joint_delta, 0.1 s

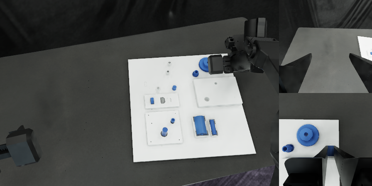R joints -19 133 109 -41 -4 -8, 522 -416 47, 42 -7 -91, -17 -99 -1, 9. L joints -1 71 75 -44 0 -1, 357 241 291, 77 -2 -64, -1 -100 2, 86. Camera 152 -6 749, 44 -10 -89, -25 -97 -1

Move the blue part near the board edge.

R540449449495501544494
